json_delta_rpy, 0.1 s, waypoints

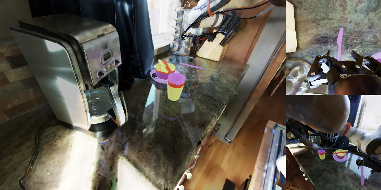R 619 -388 48, 0 1 -100, -23 97 1, 88. Camera 242 518 426, 55 -58 -60, -73 -68 0

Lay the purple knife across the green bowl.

{"arm": {"position": {"x": -0.5, "y": 1.0, "z": -4.8}, "rotation": {"roll": 0.0, "pitch": 0.1, "yaw": -0.4}, "grip": 0.55}}
